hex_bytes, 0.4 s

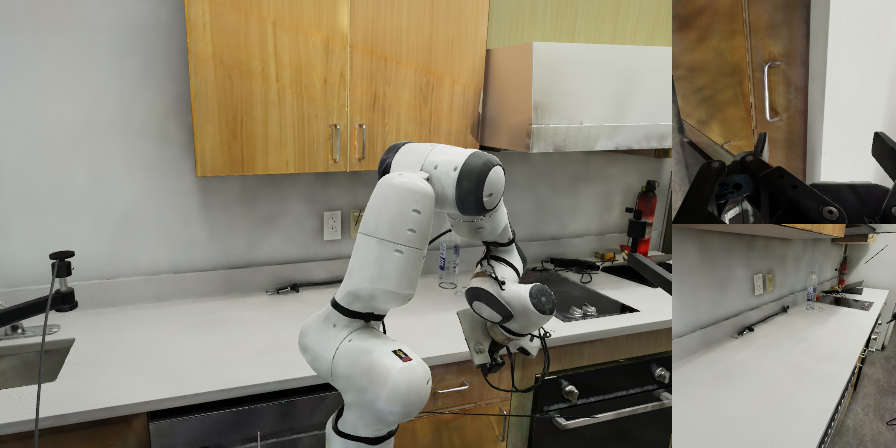R 364 640 1181, -20 71 68, -19 -71 68, 88. Camera 890, 0 24 97, 100 0 0

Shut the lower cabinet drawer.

done
